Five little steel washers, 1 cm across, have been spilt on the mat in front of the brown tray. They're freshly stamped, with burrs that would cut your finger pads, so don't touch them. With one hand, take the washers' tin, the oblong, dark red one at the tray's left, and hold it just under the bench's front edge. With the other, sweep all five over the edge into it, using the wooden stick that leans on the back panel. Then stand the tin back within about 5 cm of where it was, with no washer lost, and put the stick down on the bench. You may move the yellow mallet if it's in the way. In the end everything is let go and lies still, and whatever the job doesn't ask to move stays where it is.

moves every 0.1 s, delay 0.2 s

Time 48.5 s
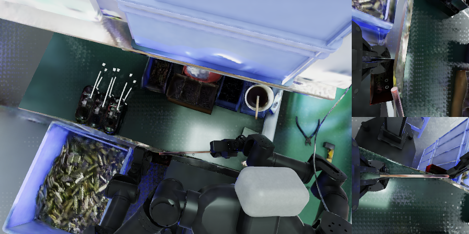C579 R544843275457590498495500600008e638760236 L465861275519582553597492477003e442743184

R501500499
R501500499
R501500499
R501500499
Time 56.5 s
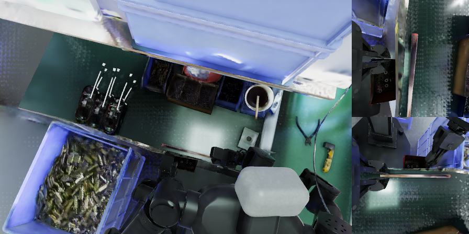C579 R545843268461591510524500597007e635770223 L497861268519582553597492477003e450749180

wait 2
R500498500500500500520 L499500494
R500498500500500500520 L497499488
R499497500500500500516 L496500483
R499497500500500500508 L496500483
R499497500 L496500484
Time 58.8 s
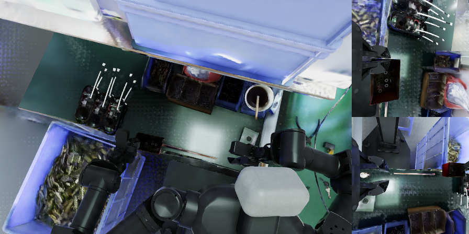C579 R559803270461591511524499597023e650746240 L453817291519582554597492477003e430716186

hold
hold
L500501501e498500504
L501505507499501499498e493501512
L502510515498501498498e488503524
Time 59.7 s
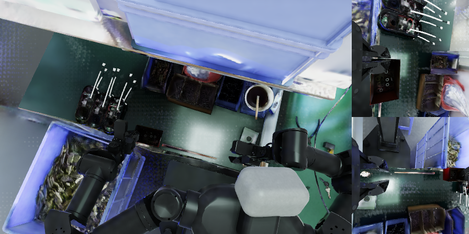C579 R559803270461591510524499597023e651745240 L454821298523583551596488475003e424717199

L498517548499502501498e490501563
L497515551e496499564
L498511554501502502498e501498563
L497507554502502504498e505497558
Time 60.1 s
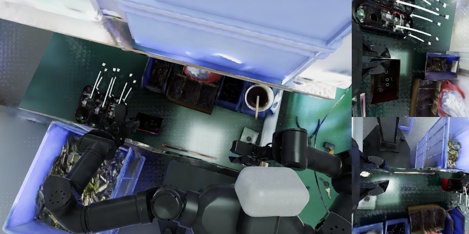C579 R560803270461591510524499597023e651745240 L454829319527583549595485474003e419717226

L498503550502502504498e509496552
L499499545502501504498e510495543
L499498535502501503498e509496532
L499499521e506498518
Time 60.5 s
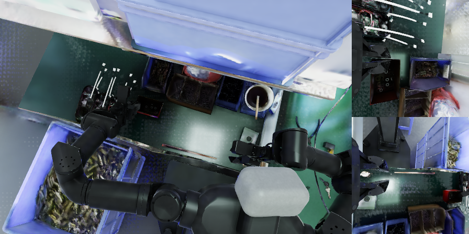C579 R560803270461591510524499597023e651745240 L453830339524583551595490472003e421716246

L499500508e502500506
hold
hold
hold
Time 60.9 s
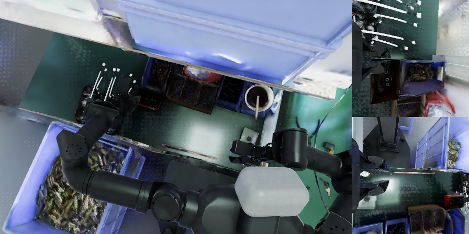C579 R560803270461591510524499597023e651745240 L453829345523583551595492471003e423715253

hold
L500509500e503500507
L500525500e509501521
L500531497e511503524
L498520494e506502513
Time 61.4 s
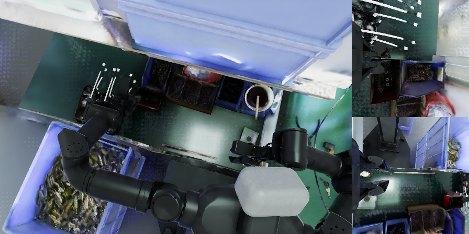C579 R560803270461591510524499597023e651745240 L453832346523582552595491471003e423715254

L498507496
L499500500
hold
hold
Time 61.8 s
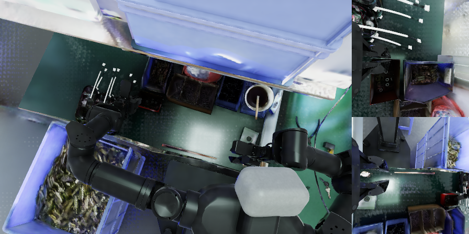C579 R560803270461591510524499597023e651745240 L453838344523583551595492471003e425716259

L500499501501500501522
L500498500501500501522
L499483494500500500517
L496469489499500500507
L496460489
L497460487
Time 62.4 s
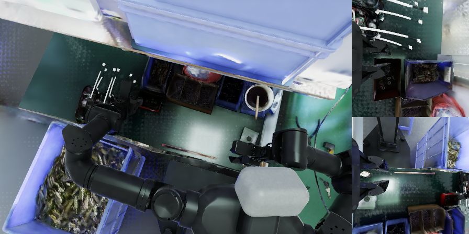C579 R560803270461591510524499597023e651745240 L452834342522583550595493470022e423716254

L495462484
L494463483
L497477491
L500491499
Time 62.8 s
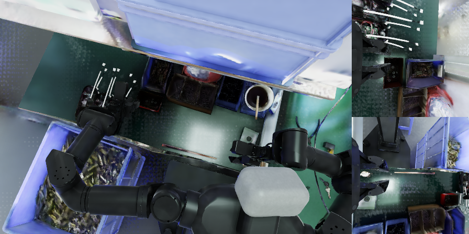C579 R560803270461591510524499597023e651745240 L450818334523583551595492471023e419716237

hold
L499501498
L499501498
L499501498
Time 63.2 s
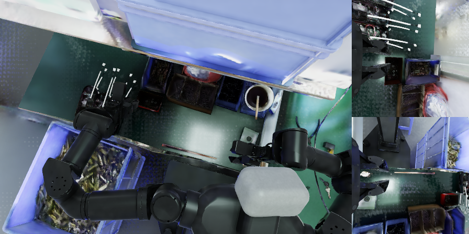C579 R560803270461591510524499597023e651745240 L450815334523583552595492471023e418716232

hold
hold
hold
hold
hold
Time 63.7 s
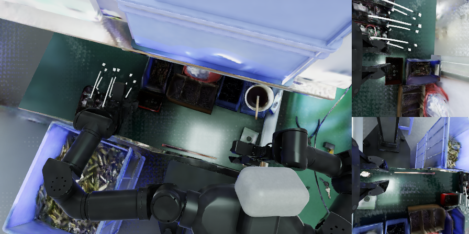C579 R560803270461591510524499597023e651745240 L450815334523583551595492471023e418716232

hold
hold
hold
hold
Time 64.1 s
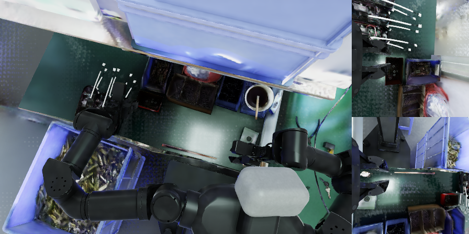C579 R560803270461591510524499597023e651745240 L450815334523583551595492471023e418716232

hold
hold
hold
hold
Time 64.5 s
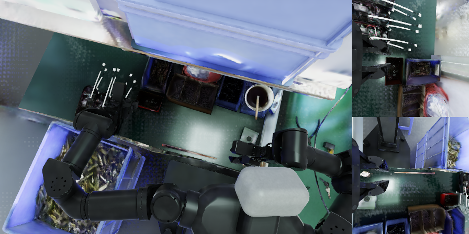C579 R560803270461591510524499597023e651745240 L450815334523583551595492471023e418716232

done
